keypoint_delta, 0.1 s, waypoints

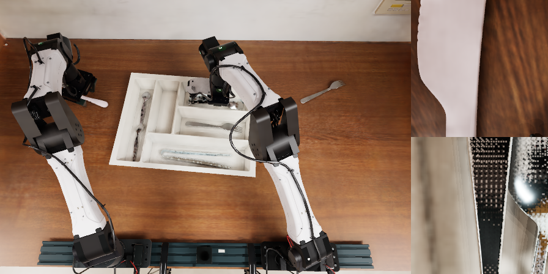R 39 774 455, -3 100 4, 9 -4 100, 8. L -409 787 482, -2 100 4, 31 -3 95, 57. Camera 801, 0 92 39, 100 0 0

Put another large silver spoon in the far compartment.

R501500499499500490501500511 L500505498483503448519499556
